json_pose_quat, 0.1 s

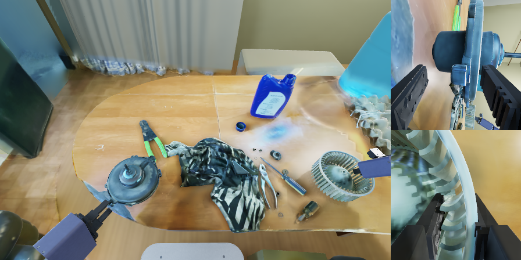R 401 -535 77, 32 10 -94, 14 -99 -6, 16. L 291 246 61, 85 -48 -22, 19 -12 97, 39. Base. Head 0 52. Camera 133 0 612, 63 -1 -78, -1 -100 1
{"right": {"position": [0.401, -0.535, 0.077], "rotation": [0.040, -0.983, -0.066, -0.165], "gripper": 0.016}, "left": {"position": [0.291, 0.246, 0.061], "rotation": [0.536, 0.676, 0.392, 0.318], "gripper": 0.039}, "base": [0.000, 0.000, 0.000], "head": [0.000, 0.906]}

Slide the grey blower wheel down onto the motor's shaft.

{"right": {"position": [0.403, -0.531, 0.123], "rotation": [0.041, -0.982, -0.068, -0.169], "gripper": 0.000}, "left": {"position": [0.295, 0.244, 0.060], "rotation": [0.537, 0.676, 0.392, 0.318], "gripper": 0.028}, "head": [0.000, 0.904]}
